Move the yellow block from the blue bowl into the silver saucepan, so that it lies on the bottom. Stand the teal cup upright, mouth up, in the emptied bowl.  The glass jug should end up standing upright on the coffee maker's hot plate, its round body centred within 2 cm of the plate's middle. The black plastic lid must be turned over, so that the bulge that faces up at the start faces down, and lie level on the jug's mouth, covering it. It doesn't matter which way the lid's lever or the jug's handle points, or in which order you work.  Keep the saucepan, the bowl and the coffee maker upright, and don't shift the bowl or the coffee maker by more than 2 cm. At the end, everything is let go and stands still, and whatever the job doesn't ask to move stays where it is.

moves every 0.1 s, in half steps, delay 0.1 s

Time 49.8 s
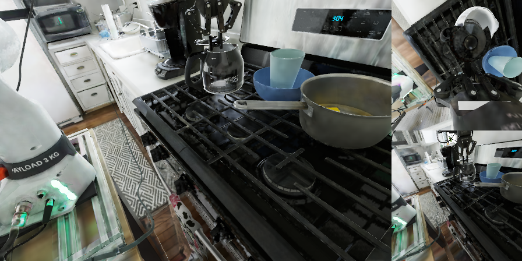C538 R510537388501600501600499506023e409428334

R514502559505530511490
R509500552504526509490
R503508547504520509490
R498514540503514508490
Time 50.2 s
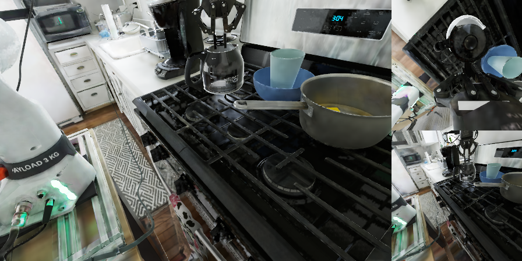C538 R513539393500600502600500492023e416429337

R495516532503508508490
R495512528503506505490
R497510524503502505490
R497510524
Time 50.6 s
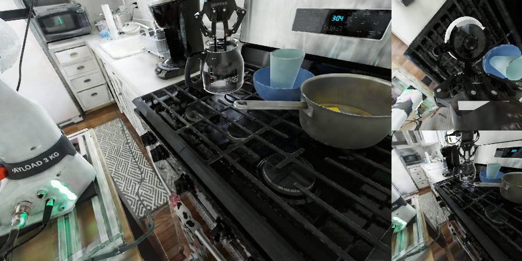C538 R513542395498600501599502487023e419430338

R496512522
R498514521
R498512521
R495508521
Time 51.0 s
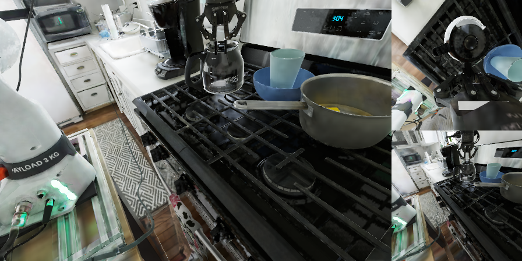C538 R513544396498600502599503486023e420430339

R495502521
R494500519
R494498519
R494498519
R494498516
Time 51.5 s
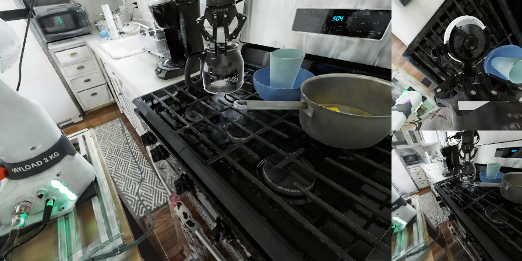C538 R513545396497600502599503487023e421430339

R496498512
R498498508
R501498504
hold
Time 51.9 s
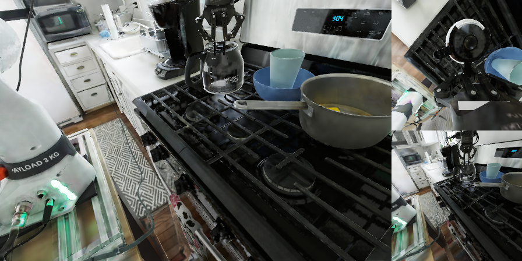C538 R513544398497600503599503486023e421430339

hold
hold
hold
hold
R499500498500500500514
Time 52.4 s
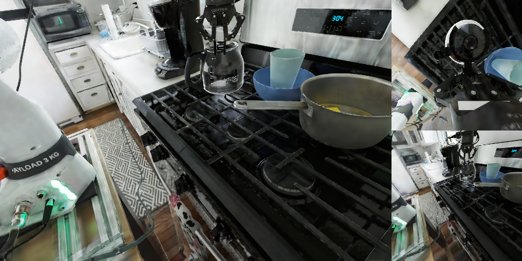C538 R513545398497600503599503486023e421430339

R499500498500500500511
R499500498500500500511
R499500498
R497500499
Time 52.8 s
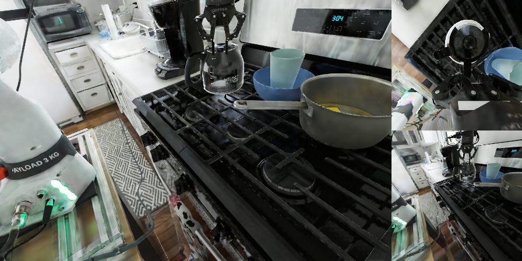C538 R513545398497600503599503486034e421430339

R497500499
R499500498
R499500498
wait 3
R497482488503496501500
R495464475504494499500
R495460472514484500500
R492460471522476500500
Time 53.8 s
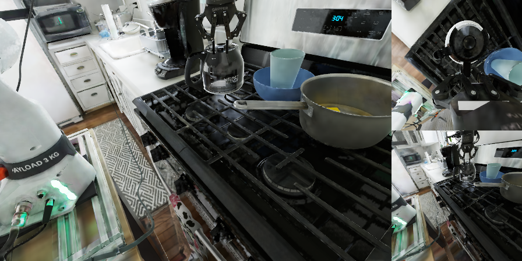C538 R514542398497600506599504488034e420430338

R488468472528468498500
R484476472531464496500
R483482475533462492500
R485486479534462486500
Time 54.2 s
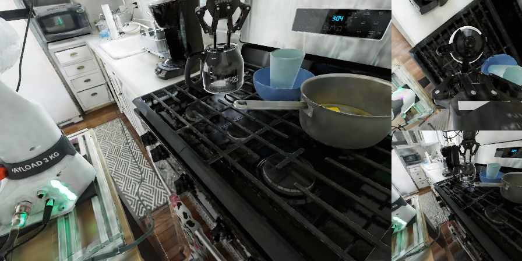C538 R514538395495598521600504505034e416429336

R489490481534464482500
R488492482534464479500
R487494485535466476500
R485496486532466473500
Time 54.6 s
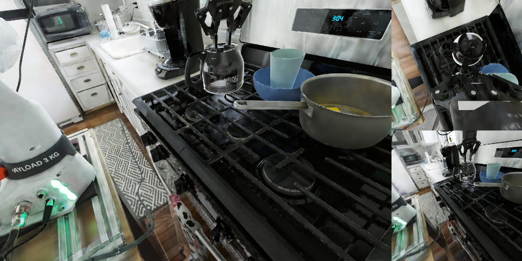C538 R514537394496593537598496521034e413428333

R485498489533468470500
R483500490532470469500
R484502491531472467500
R483504490528472464500
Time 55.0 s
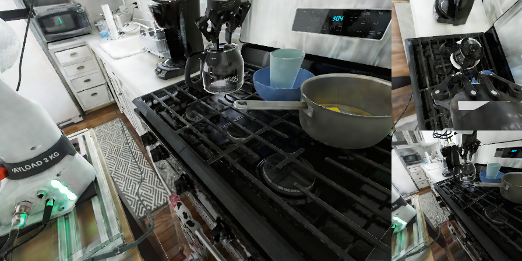C538 R514537393502584555591476535034e410428331

R483504492527474462500
R483504492528476459500
R483504492527478457500
R482506491524480457500
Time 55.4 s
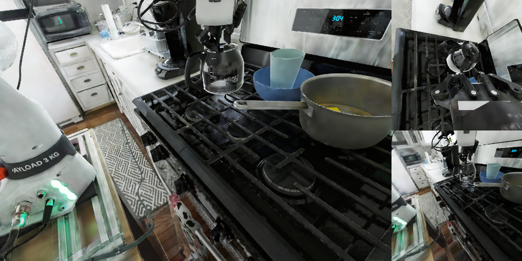C538 R514538392508574566581456540034e409428329

R482506491523482455500
R483506492522482454500
R481506494520484455500
R481506494519484453500
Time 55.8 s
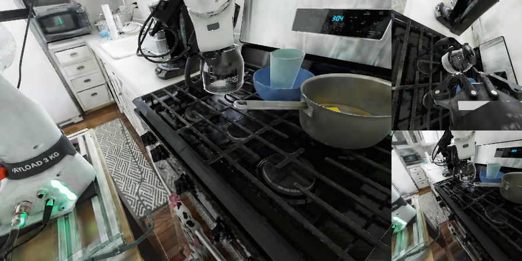C538 R514539391517562576565434539034e409428327

R479506498519486453500
R478504500520486452500
R478506500520488452500
R481508501518490452500
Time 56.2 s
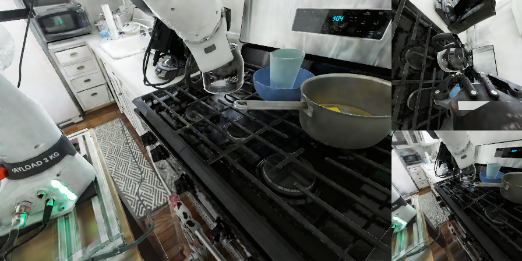C538 R513539390528547584541415534034e410428326

R482510502516492453500
R482512502515492451500
R483514504514494454500
R486514505511496456500
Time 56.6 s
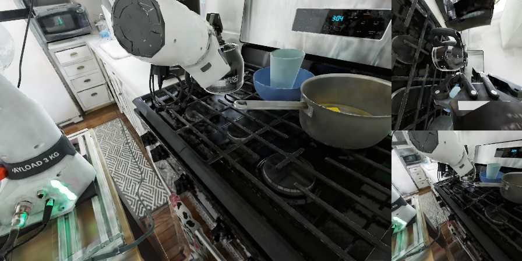C538 R512539391535532588518405527034e412428326

R494518516507498468500
R501518526504498481500
R504518534503496491500
R502514530502496496500
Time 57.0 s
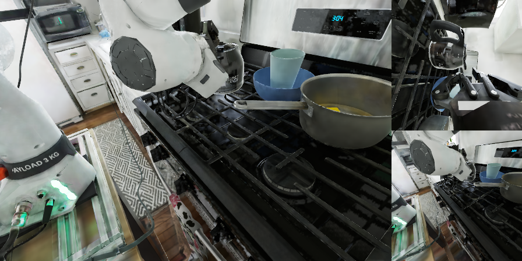C538 R512541392540524589505403524034e416429327

R503512532
R503512529
R503512529
R503514529
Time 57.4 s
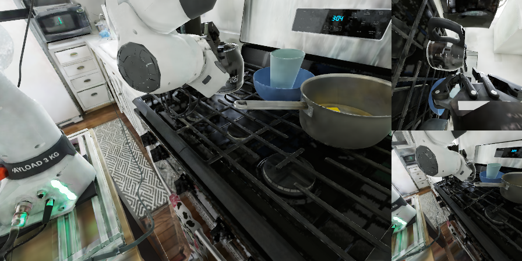C538 R513541395540522589503403523034e419429329

R503514529
R503516529
R501514523
R498514518
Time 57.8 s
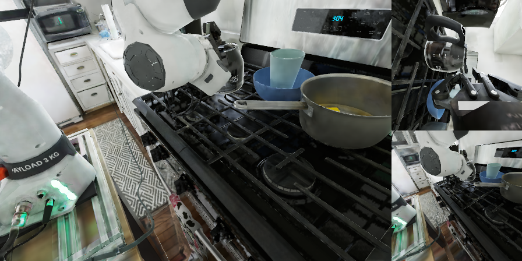C538 R515542398540522589503403523034e421429330

R497512514
R495510511
R495508511
R493508512
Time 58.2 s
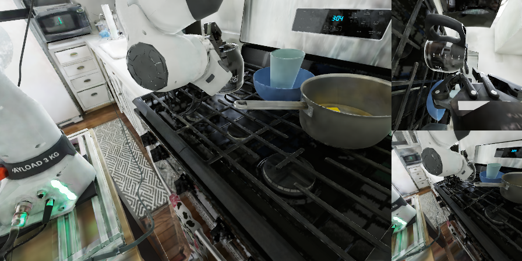C538 R515542398540522589503403523034e422430331

R494508509
R496506505
hold
hold
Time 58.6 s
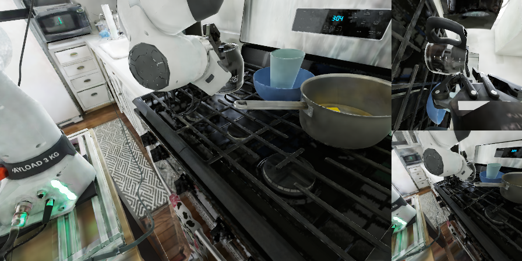C538 R514543400538523589504403524034e423430332

R502498496
hold
hold
hold
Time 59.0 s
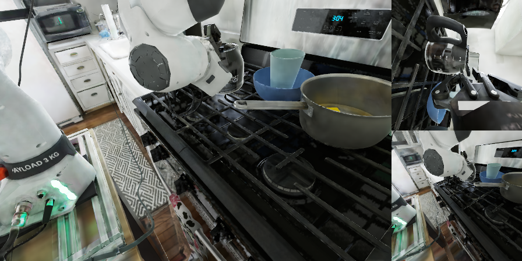C538 R514543399539523589504403523034e423430332

hold
hold
R498500501500500500466
R498500501500500500466
R498500501500500500468
